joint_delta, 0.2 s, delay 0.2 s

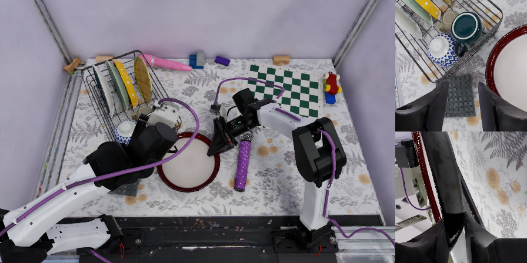R joints 25 115 78 -40 -65 8, 263 -11 114, -29 86 -41, 25 -35 -90, 17. L joints -56 62 72 -56 -43 -12, 228 164 279, 85 -4 -53, -25 -91 -34, 35. Camera -161 46 979, 50 -1 -87, -1 -100 1

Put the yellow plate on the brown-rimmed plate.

R515578560404512438483 L713526547559719565495
